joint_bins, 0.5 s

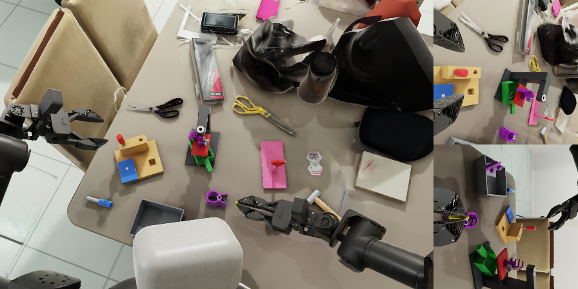R joints -84 -77 132 -115 -51 -27 16, 337 -111 101, 30 89 -34, 95 -32 1, 5. L joints -26 61 -11 -98 22 36 -73, 505 304 189, 29 -70 -66, -93 -38 0, 65. Camera 32 -48 1164, 42 2 -91, 7 -100 1

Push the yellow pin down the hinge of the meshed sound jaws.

130 146 124 131 122 132 117 0 128 128 128 128 128 128 128 183
